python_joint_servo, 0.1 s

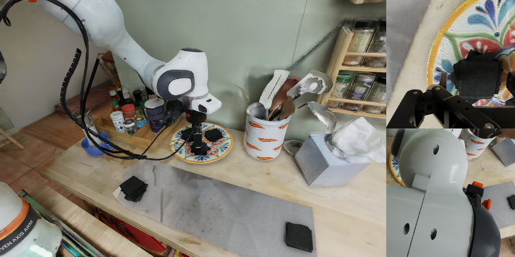R joints -13 21 -12 -122 5 141 28, 507 -247 47, -5 -1 -100, 85 52 -5, 77. Camera 34 -536 524, 68 44 -58, 49 -87 -7
arm.servo_j([-0.233, 0.365, -0.210, -2.128, 0.089, 2.460, 0.491])
arm.gripper.move(0.077)

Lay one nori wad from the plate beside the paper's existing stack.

arm.servo_j([-0.215, 0.384, -0.224, -2.111, 0.063, 2.464, 0.536])
